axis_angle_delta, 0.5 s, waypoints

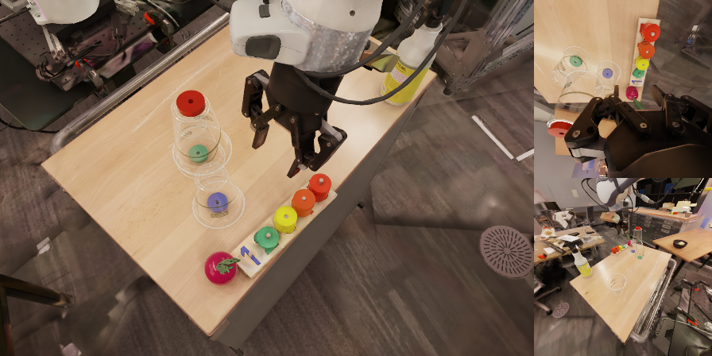R 741 -69 175, -4 -26 -96, 100 -1 -4, 62. Camera 897 -267 601, -30 34 -89, 74 67 1

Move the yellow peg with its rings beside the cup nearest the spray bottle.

position: 3.7 0.4 -5.7; rotation: -0.94 -0.22 -0.24 7.4; gripper: 6.2
